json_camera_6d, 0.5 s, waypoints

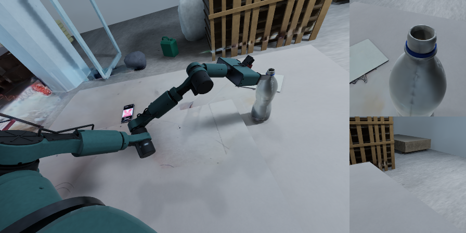R 575 166 125, 56 -71 43, 80 31 -52, 86. L 323 -177 594, 93 -9 35, 32 64 -69, 86. Base. Head 37 52. Camera 647, -23 -65 -72
{"right": {"position": [0.575, 0.166, 0.125], "rotation": [-0.235, -0.632, -0.739, 0.797, 0.310, -0.519], "gripper": 0.086}, "left": {"position": [0.323, -0.177, 0.594], "rotation": [0.163, -0.759, -0.630, 0.323, 0.645, -0.693], "gripper": 0.086}, "base": [0.000, 0.000, 0.000], "head": [0.654, 0.906]}

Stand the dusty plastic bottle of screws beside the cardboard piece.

{"right": {"position": [0.575, 0.166, 0.125], "rotation": [-0.234, -0.632, -0.739, 0.798, 0.308, -0.517], "gripper": 0.086}, "left": {"position": [0.325, -0.179, 0.589], "rotation": [0.163, -0.759, -0.630, 0.323, 0.645, -0.693], "gripper": 0.082}, "base": [0.000, 0.000, -0.001], "head": [0.649, 0.902]}
